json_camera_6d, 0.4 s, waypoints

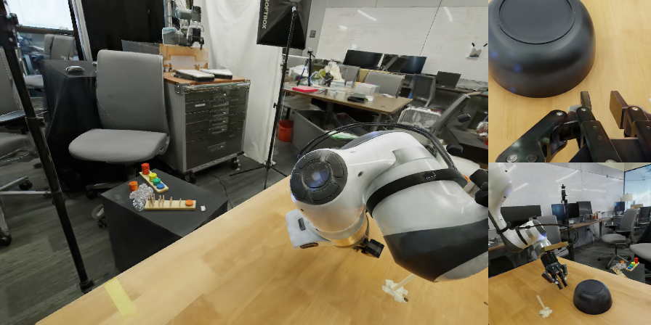R 240 181 536, 45 48 75, 71 32 -63, 24. Camera 440, 9 -89 -45
{"arm": {"position": [0.240, 0.181, 0.536], "rotation": [0.542, -0.817, 0.200, 0.709, 0.316, -0.630], "gripper": 0.024}}

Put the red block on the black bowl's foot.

{"arm": {"position": [0.245, 0.184, 0.530], "rotation": [0.546, -0.811, 0.211, 0.710, 0.314, -0.630], "gripper": 0.024}}
